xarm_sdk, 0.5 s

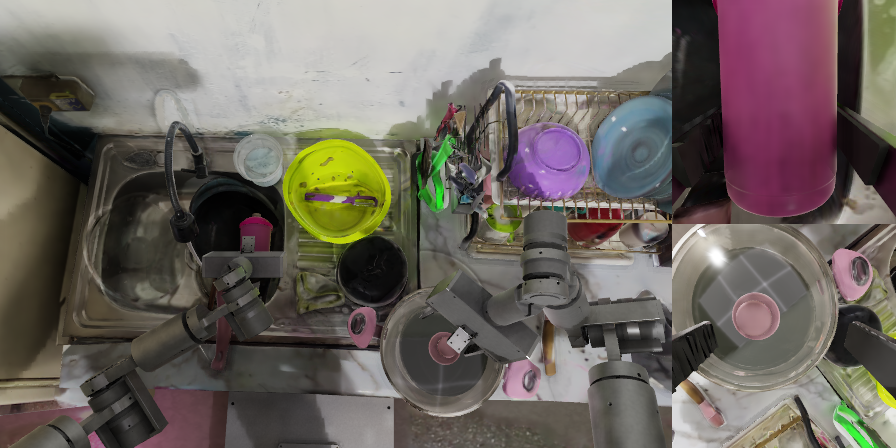R 323 -281 372, -11 24 -96, 62 77 12, 96. L 503 119 143, 33 1 -94, 2 -100 0, 66. Camera 253 -77 1362, 26 1 -96, 2 -100 0
right.set_servo_cartesian([323.2, -280.9, 372.5, 173.0, -13.6, 142.9])
right.set_gripper_position(850)
left.set_servo_cartesian([503.2, 118.8, 142.8, -179.8, -19.4, 1.1])
left.set_gripper_position(585)

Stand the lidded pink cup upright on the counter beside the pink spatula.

right.set_servo_cartesian([348.2, -274.9, 395.0, 170.3, -29.0, 124.1])
right.set_gripper_position(849)
left.set_servo_cartesian([498.0, 115.1, 158.0, -180.0, -19.5, 1.3])
left.set_gripper_position(219)
